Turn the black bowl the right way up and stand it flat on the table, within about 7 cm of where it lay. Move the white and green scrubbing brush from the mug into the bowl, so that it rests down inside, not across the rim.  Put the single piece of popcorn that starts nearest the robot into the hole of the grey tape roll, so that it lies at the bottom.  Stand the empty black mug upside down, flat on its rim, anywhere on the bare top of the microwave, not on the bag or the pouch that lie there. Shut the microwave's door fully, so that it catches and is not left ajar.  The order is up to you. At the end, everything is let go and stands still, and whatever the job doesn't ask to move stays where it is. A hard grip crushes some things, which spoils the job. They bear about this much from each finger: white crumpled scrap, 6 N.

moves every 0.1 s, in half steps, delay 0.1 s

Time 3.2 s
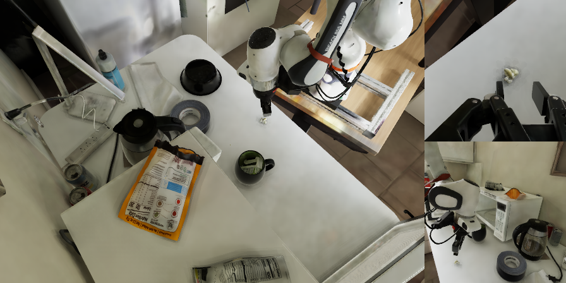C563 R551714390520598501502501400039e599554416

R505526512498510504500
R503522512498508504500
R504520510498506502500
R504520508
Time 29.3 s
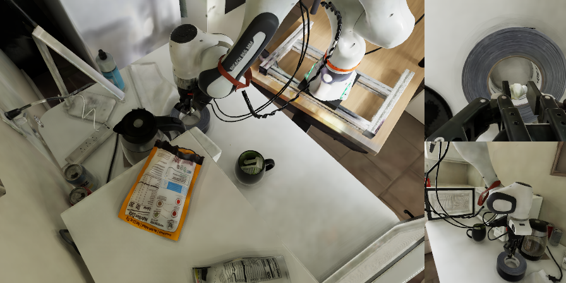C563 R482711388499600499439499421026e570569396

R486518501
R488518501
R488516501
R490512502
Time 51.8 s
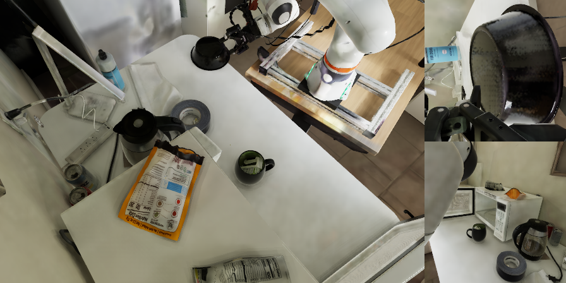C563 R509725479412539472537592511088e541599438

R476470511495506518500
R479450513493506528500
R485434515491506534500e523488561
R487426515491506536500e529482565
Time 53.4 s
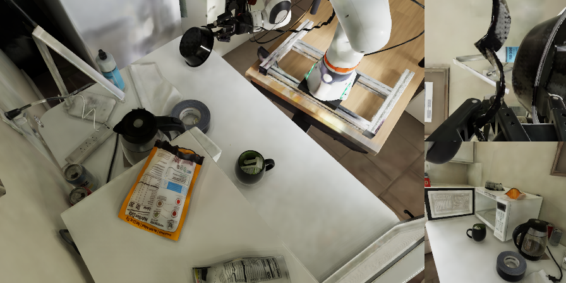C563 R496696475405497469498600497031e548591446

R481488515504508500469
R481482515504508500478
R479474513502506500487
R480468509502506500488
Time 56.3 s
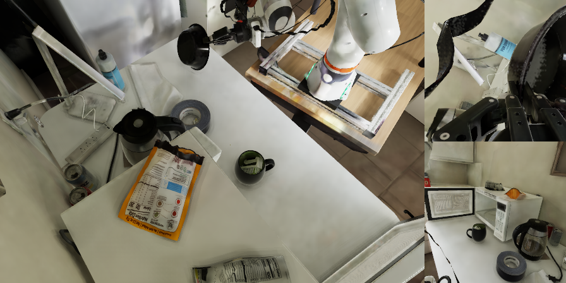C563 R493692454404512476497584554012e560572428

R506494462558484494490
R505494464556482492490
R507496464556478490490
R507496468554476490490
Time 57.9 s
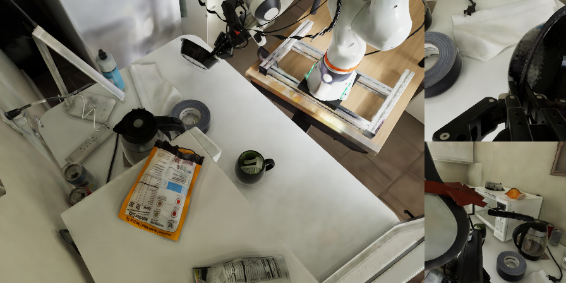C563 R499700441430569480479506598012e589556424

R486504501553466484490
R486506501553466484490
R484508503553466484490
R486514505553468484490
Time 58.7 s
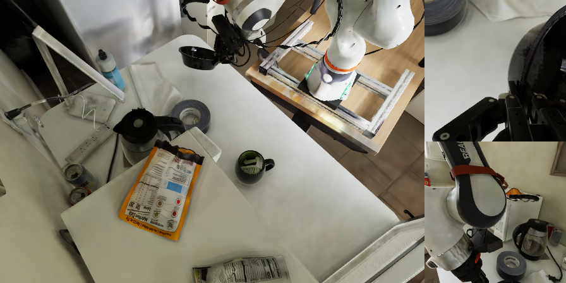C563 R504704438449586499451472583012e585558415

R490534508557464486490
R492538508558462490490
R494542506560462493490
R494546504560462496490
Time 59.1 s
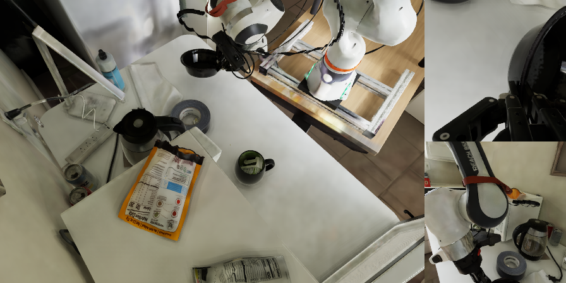C563 R508710435455589511438460568011e581562402

R488546503556462502490
R482542507548466504490e511616290
R477538517540472506490e514616316
R473532521532478505490
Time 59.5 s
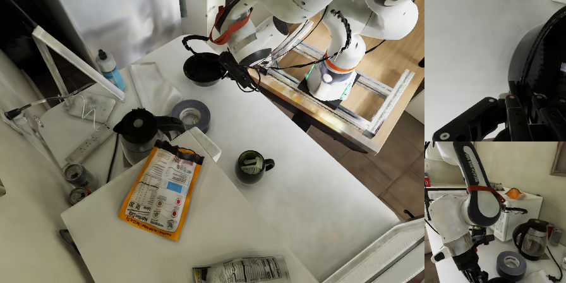C563 R511716432454586522430450551012e581571381

R467528523524482505490
R467524521518484505490
R467524515514486503490e507582422
R468520507510488502490e511576430
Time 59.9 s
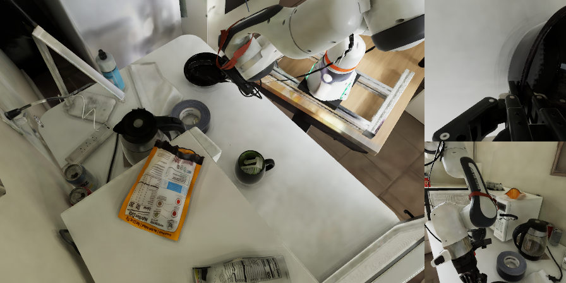C563 R511719435452583528429445543012e583581366

R470522501508488502490
R474524497508488500490
R476524499506488500490
R474518499504488500534e508556456
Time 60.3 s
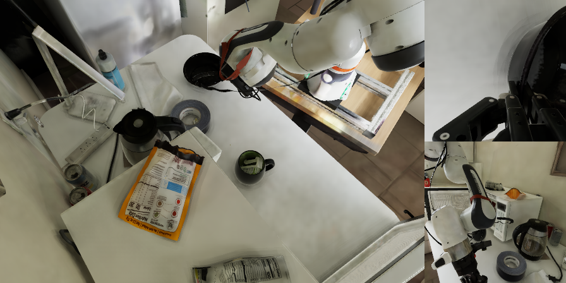C563 R511721435451582529429443542012e585587360

R472514499504488500534e505546466
R474510499504488498534
R476510497504488498525
R476510495502488498516
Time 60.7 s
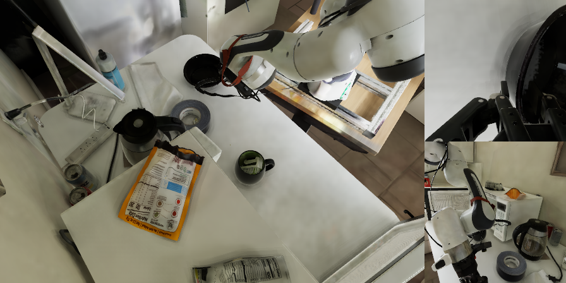C563 R510722435451582530429443541038e586591357

R476510495502488498508
R480508497502492498500
R484506499
R490506500
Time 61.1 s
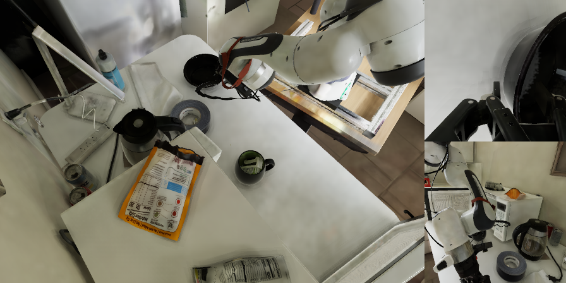C563 R508722435450582528427443538046e586592356

R494504500
hold
hold
hold
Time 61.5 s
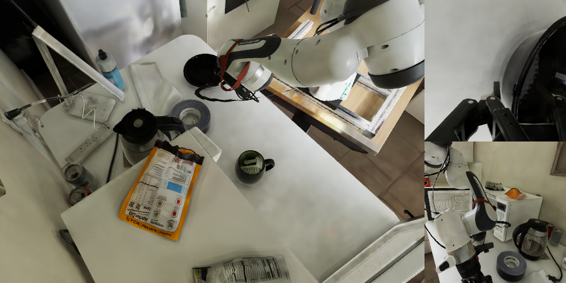C563 R507723435450582529427443537046e585593356

hold
hold
R504500496
R502500496
R502498498
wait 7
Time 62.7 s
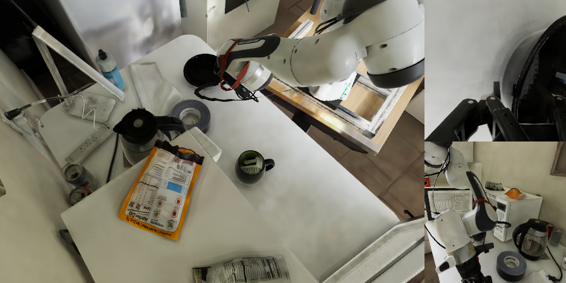C563 R507723435450582528427443538046e585593356

hold
R502498502
R504498502
R502498504
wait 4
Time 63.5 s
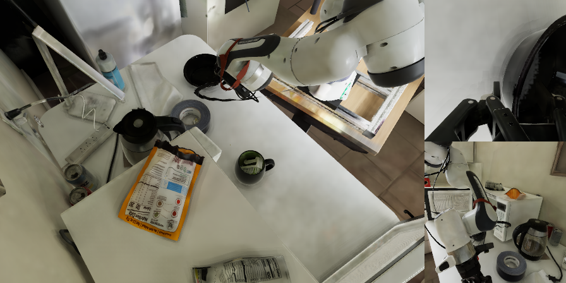C563 R508723435451582529427443538046e585592357

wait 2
R514476491
R529452481
R537436474504490496500e575440515
R540430464506482490500e581426527
R534440455507472480500
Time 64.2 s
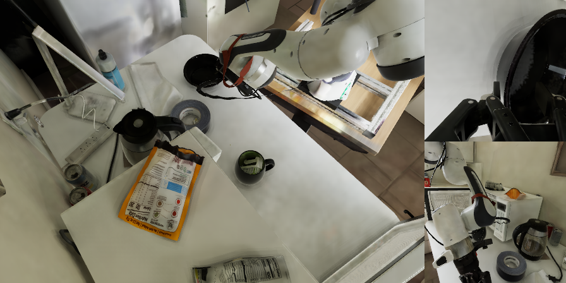C563 R510716434451582530425443533046e590586359

R526450451505466476500
R516462443497462474500
R509468436491458474500
R507478428483456475484
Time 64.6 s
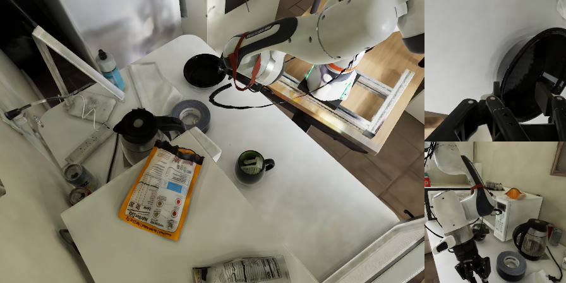C563 R513709428457587525413453515046e594575369

R505484420477454477485
R505490418473454479488
R505494418471456481500
R509496416473454481500
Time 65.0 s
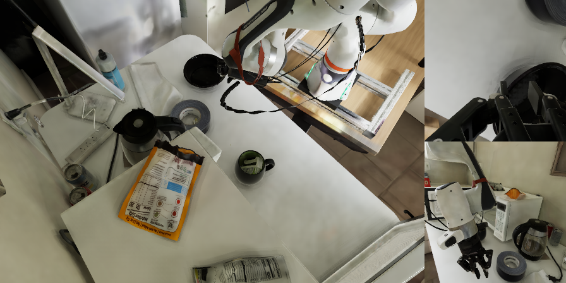C563 R513708419464593508407464496030e592563389

R512496414475456483500
R518496415479454485500
R524498415481454485500
R531500421487454485500
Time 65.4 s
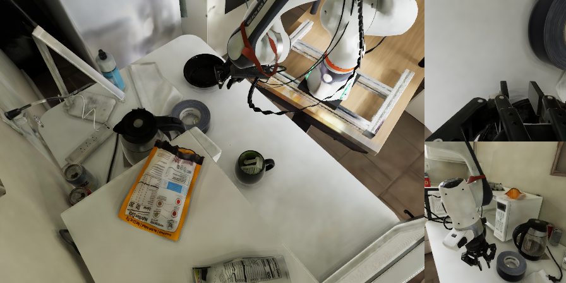C563 R513706409472595490408470474030e591556409

R535502427491454484500
R541502436495454484500
R542502442499454484500
R546502448505456484500
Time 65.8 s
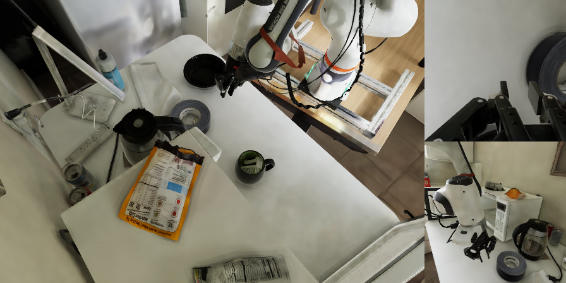C563 R515705400481596481417474450030e593555421

R548504452511456482500
R552508458517456483500
R556514462521456483500
R557516466523458481500
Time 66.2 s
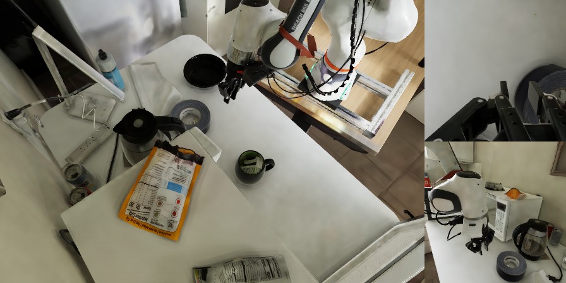C563 R518702393488598482433478429030e597554426

R559518468527458481500
R559518472529460481500
R555516474531460481500
R555518476535460481500
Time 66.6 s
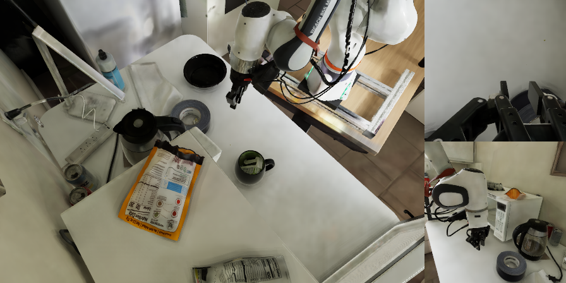C563 R523702387494599490453488413030e599554425

R553518478537460482500
R553518480539462484500
R551520482539462484500
R551520482541462486500
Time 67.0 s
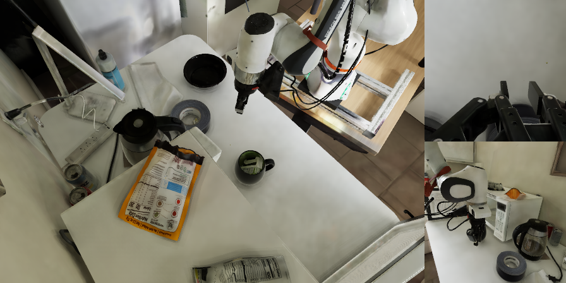C563 R528700382498600502475501403030e600553424

R551522482543462486500
R551524480545462486500
R549526480545462486500
R547528480547460486500
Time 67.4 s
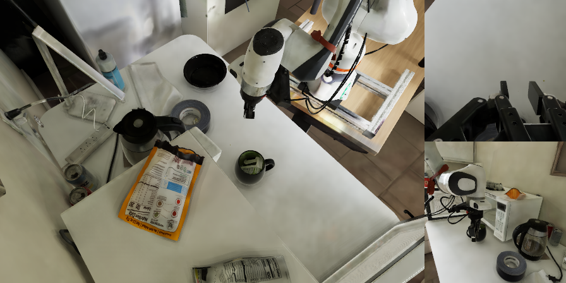C563 R532699378499599515498515401030e600553421

R545530482547460488500
R543530482549458488500
R543532484549458488500
R541532484549456488500
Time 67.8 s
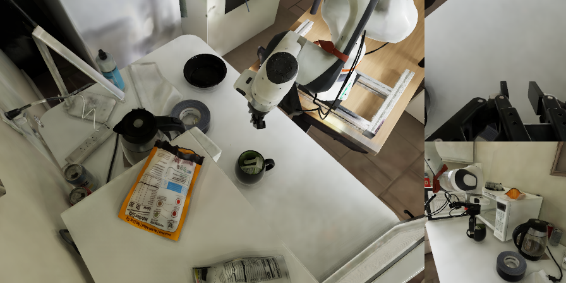C563 R537698373496596529520529407030e599554415

R541532482549456488500
R539532482549456488500
R539532480549458488500
R539532480549458488500
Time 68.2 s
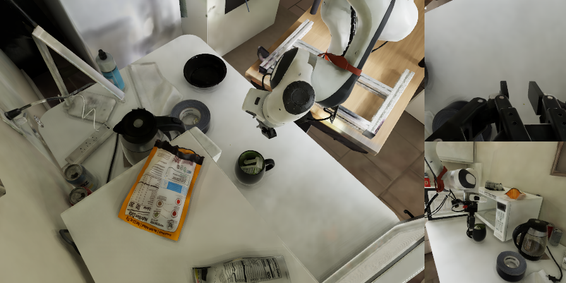C563 R540699369491590542542542419030e598555408

R539532480548456490500
R537532478548456490500
R539532478548456490500
R537534478548456490500
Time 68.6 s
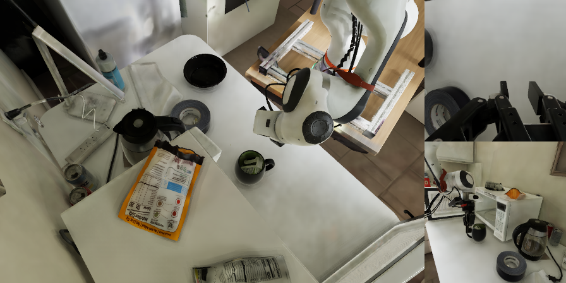C563 R544699364483583553561551439030e598557399

R537534478548456490500
R537536476548456490500
R537536476548456490500
R537536474548456490500
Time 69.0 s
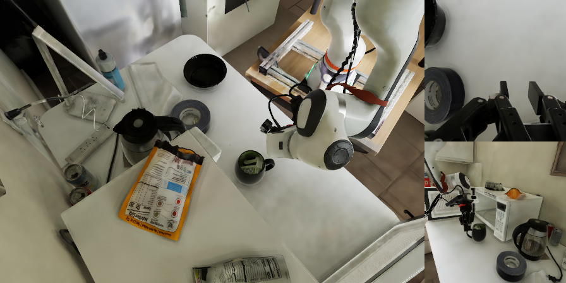C563 R547699358474576560575555463030e599560391

R537536474546456490500
R537538474546456490500e500552404
R537538474546456490500e502554408
R537540474547458488500
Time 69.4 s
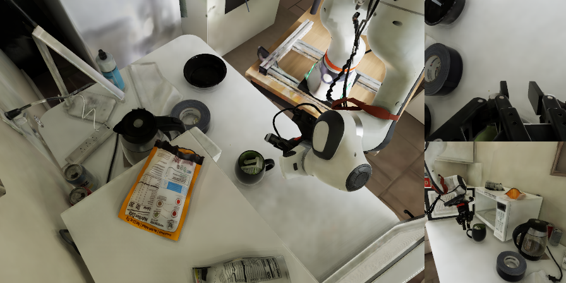C563 R550700353463568564583554491030e600563383

R537542474545458488500
R537544472545458488500
R537544472545458488500
R539546472545456488500
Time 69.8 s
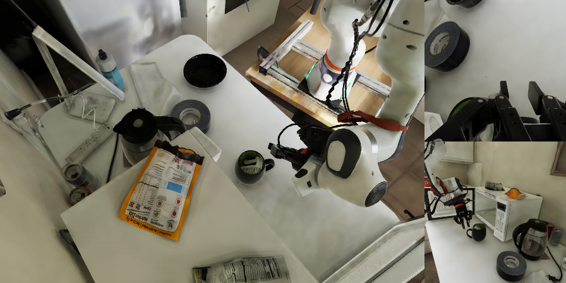C563 R552702346453561564586547518030e601567377

R541548470545456488500
R541548470545456486500
R541550470545458486500
R537550474543460488500
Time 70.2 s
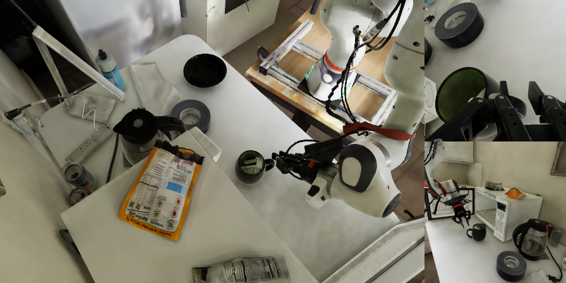C563 R554703340443556560582535544030e602570371

R535550479538466490500
R535550485534472491500
R532546495526480495500
R530546501524484497500
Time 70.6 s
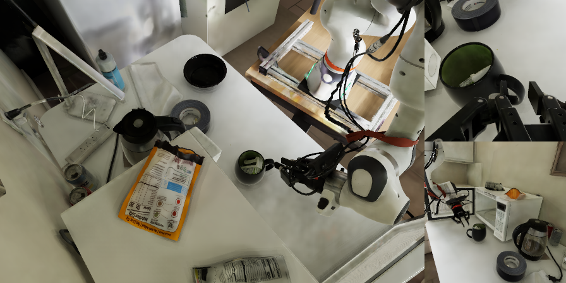C563 R555706334437554557576524561030e603573368

R528546503524484497500
R528546503524484497500
R528550501524484497500
R530550501524484497500
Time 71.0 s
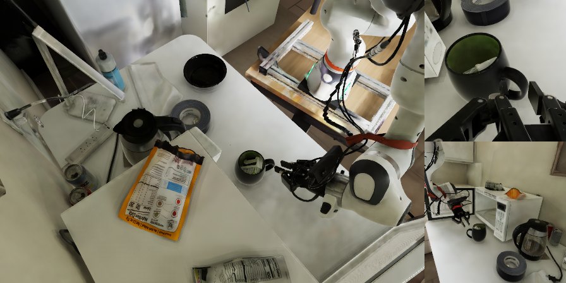C563 R555707332435553555571518568030e604574366

R530548507520488499500
R532544511516492501500
R531542515514496503500
R531540515512498502500
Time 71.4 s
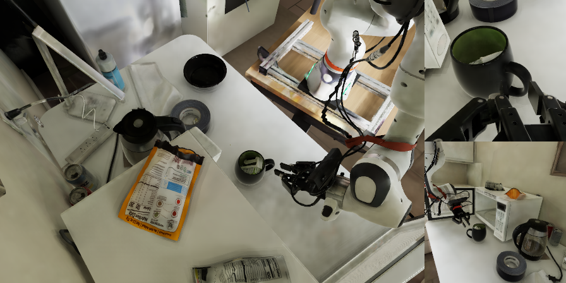C563 R554708331433552553568514572030e604576365

R531540517512498502500
R531540517512498504500
R527538517512500504500
R519530515508502504500
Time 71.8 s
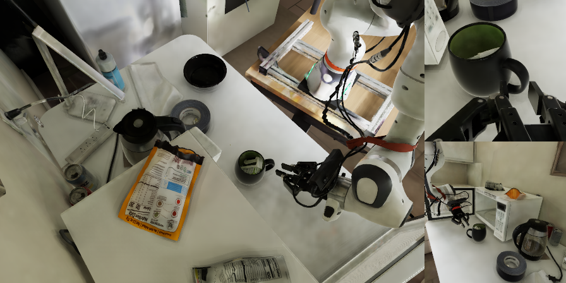C563 R557710332432550554567512573030e604577363

R511522512504502502500
R504512510
R500502506
R498494504
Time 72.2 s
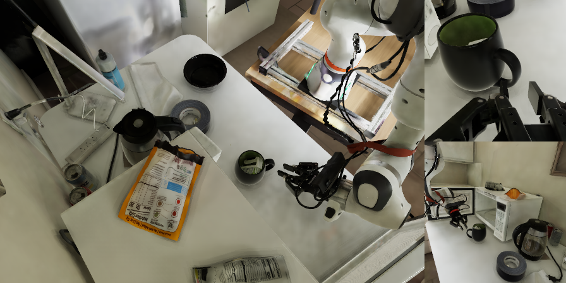C563 R558713333431548555567511574030e605580360

R498494502
R500494504
R500496506
R502496506
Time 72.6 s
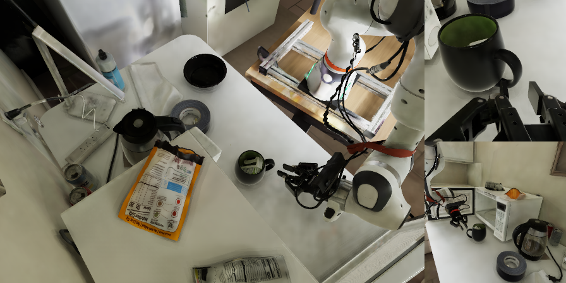C563 R558713333432548555567511573030e605580360

R502496504
R502496504
R502496504
R502498504
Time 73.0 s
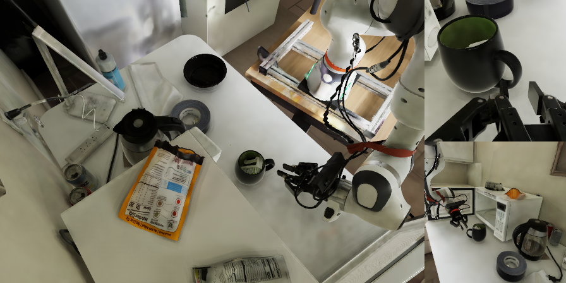C563 R558713333432548555568512573030e605580360

R502500504
R502502504
hold
hold
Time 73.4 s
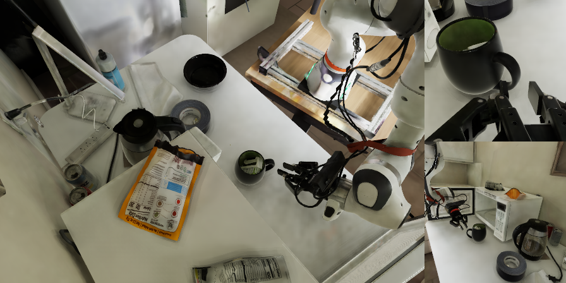C563 R558712333432548556568512573030e605579361

R502502498
R500502496
hold
hold
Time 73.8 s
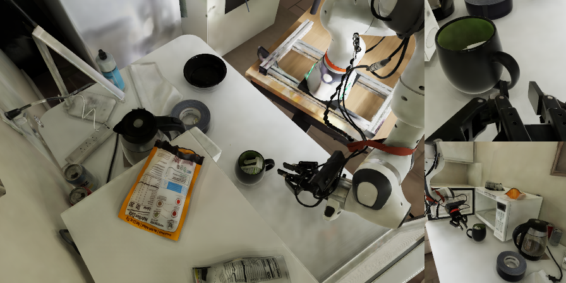C563 R558713333432548555568512573030e605579361

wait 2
R489506514500498500500
R479512529500494500500
R466520537
R456522536
R457520528
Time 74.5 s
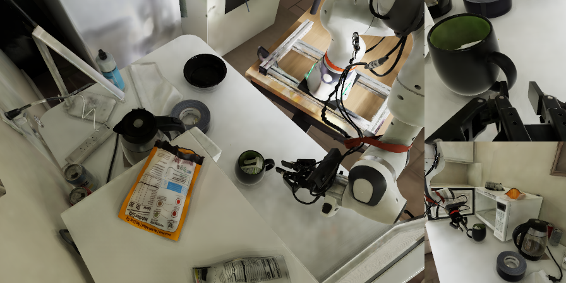C563 R556715338432549555567509574030e604579361

R463516520
R472512511498498506500
R476510507498498506500
R482508503498498506469
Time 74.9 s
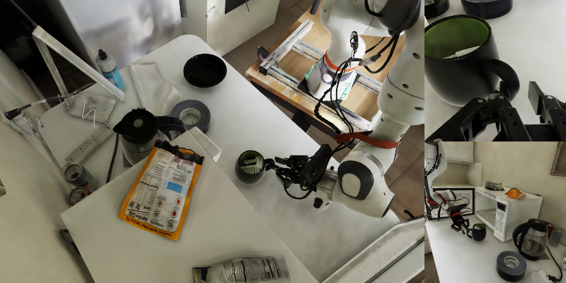C563 R553717341433549555567509574030e602579362

R484506499498496506469
R486506499498496506472
R488506500498498506481
R486506497498498506484
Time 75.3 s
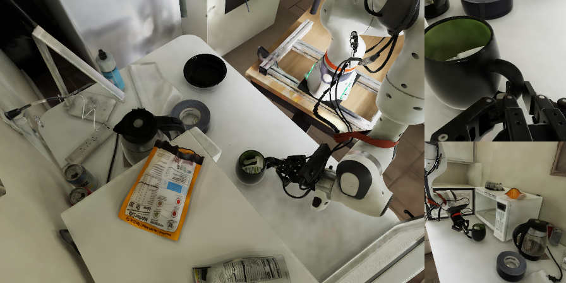C563 R552717341433549555567509574016e602579362

R486504495498498506484
R486504495498498506484
R488504496
R492504498
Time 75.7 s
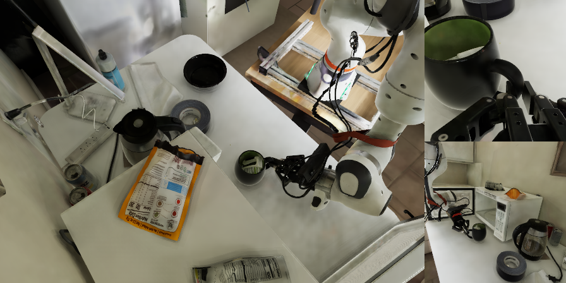C563 R551717341431549554566511574015e602579362

R496502498
hold
R498492502
R498482506
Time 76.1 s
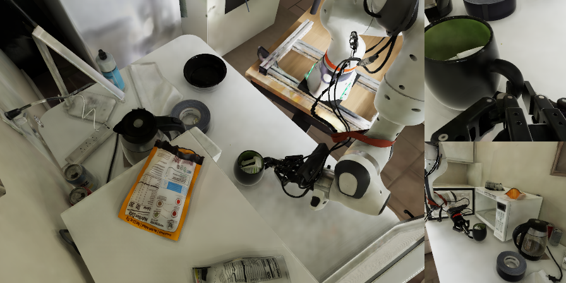C563 R551718341431548554566512574015e602579362

R493466516
R489450528
R487426533
R489406536
R495380528
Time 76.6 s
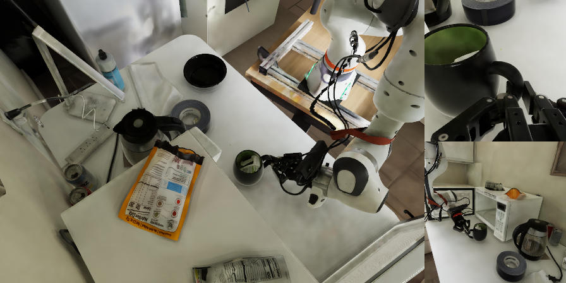C563 R549714344431548554566512574015e602576365

R499360520
R501380518
R505410518
R511442522
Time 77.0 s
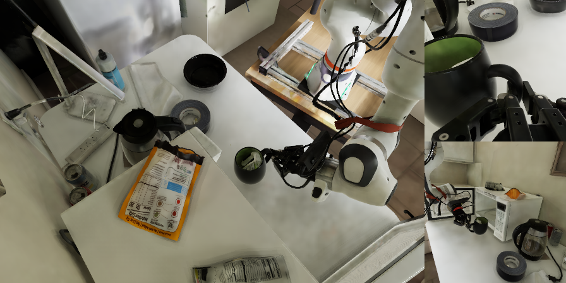C563 R547701343430548552565514575014e603570372

R511462522
R511472520
R511472516
R509472512
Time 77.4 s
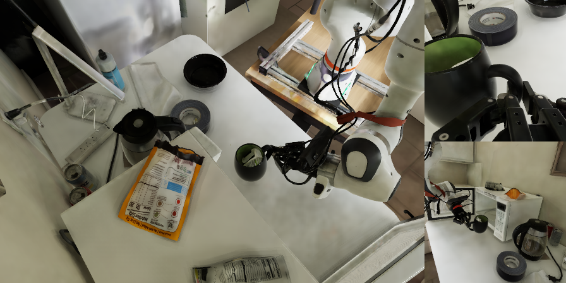C563 R547700345430548553565512575014e603567375

R510476506
R506484502
R502494502
hold
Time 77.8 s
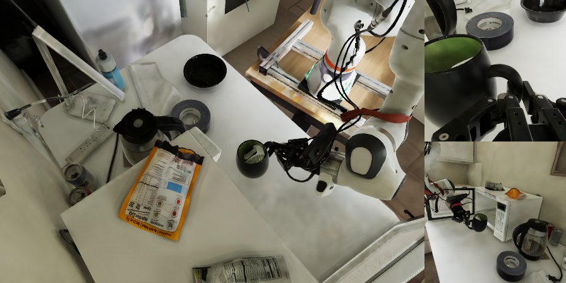C563 R549696346431548554566512575014e604566377

R498506500
R498506500
R498506498
R498506496
R498506496
R500506496
R500506496
R476508507493506488490
R449510518485514473490
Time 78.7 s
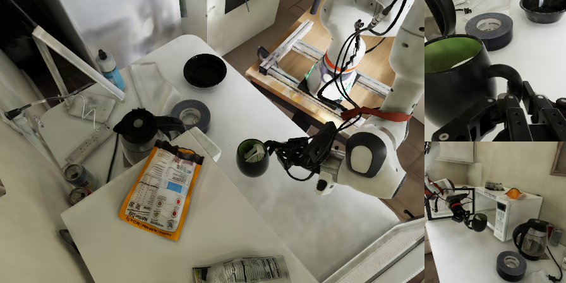C563 R548696347431548554566511574014e603565379

R428506537479518465490
R416494553476522461490
R432484549479516467490
R446480556479514469490
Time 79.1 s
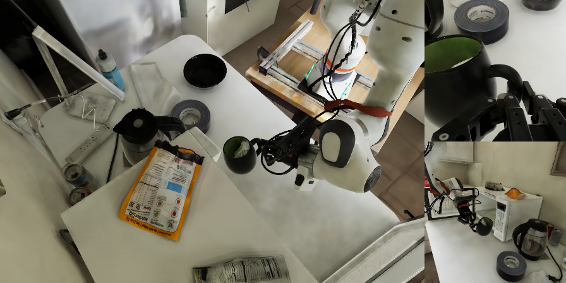C563 R536699352447563556575505566014e598563384

R456478558477512469490
R462482556479512471490
R457478564477512471490
R455476568477512471490
